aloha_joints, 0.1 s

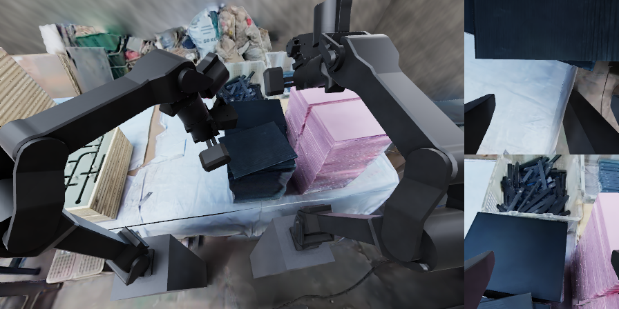R joints -1 70 74 -45 -1 -4, 353 -237 477, 77 -1 -64, 3 -100 5, 86. L joints -43 90 87 -74 6 34, 224 -2 380, 9 -22 -97, -97 -22 -4, 86. Camera -80 -8 766, 58 -9 -81, -14 -99 0
[-0.753, 1.576, 1.513, -1.284, 0.103, 0.588, 1.00, -0.020, 1.218, 1.300, -0.778, -0.009, -0.077, 1.00]

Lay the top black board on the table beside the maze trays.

[-0.753, 1.576, 1.513, -1.284, 0.104, 0.588, 1.00, -0.025, 1.246, 1.319, -0.827, -0.010, -0.201, 1.00]
